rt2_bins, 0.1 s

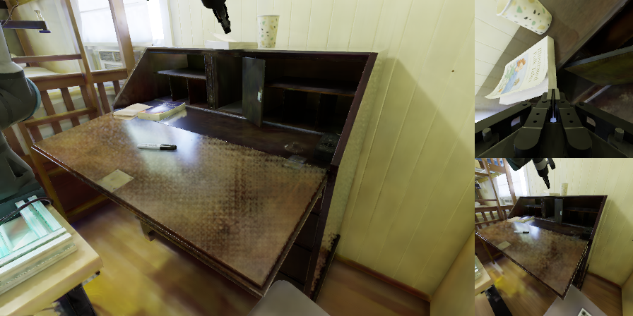R 636 -175 321, 74 27 -62, -32 -66 -68, 2. Camera -10 -704 296, 70 53 -47, 60 -80 -1

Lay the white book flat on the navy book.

0 130 130 125 142 121 127 214
